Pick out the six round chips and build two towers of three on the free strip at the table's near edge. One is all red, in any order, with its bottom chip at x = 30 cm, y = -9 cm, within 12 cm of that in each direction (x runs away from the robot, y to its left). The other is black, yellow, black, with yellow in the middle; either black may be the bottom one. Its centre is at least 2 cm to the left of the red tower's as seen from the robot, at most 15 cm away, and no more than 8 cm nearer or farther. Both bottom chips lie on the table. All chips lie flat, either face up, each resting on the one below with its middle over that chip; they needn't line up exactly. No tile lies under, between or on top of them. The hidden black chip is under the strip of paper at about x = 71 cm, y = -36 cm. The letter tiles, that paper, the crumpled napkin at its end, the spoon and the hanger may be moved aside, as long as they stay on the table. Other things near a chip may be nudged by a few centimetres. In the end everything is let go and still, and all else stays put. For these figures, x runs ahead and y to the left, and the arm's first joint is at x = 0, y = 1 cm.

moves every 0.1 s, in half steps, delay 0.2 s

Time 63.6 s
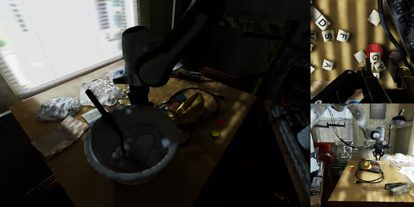C541 R485624370500600498572499430033e579491345

R501498507
R501498504
hold
hold
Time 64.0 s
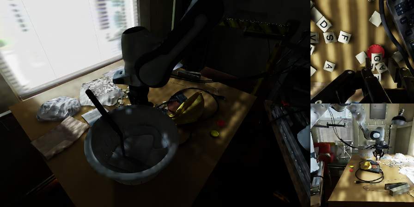C541 R485624371500600499571499430033e579492345

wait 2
R500510500
R500520500
R500524500
R500526500
R497524500
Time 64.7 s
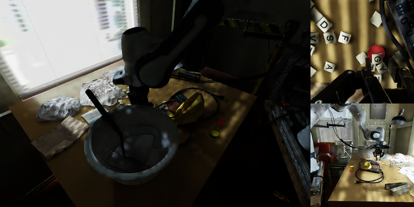C541 R485625371500600500571500430033e579492345

R497522500
R497514500
R499510498
R497506500
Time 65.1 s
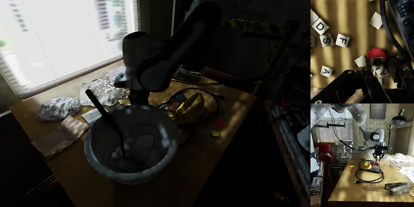C541 R486628371500600500571500430033e578494345

R497504500
hold
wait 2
R499502498
hold
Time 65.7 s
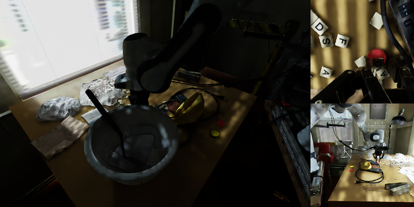C541 R486629371500600500571500430033e578494345

hold
hold
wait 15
R500500500500500500467
R500500500500500500467
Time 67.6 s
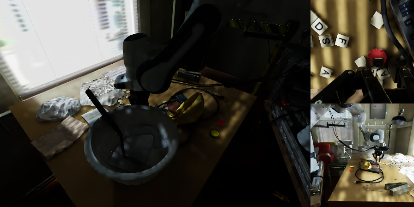C541 R486629370500600500571500430033e577494345

R500500500500500500471
R500500500500500500481
R500500500500500500483
R500500500500500500483
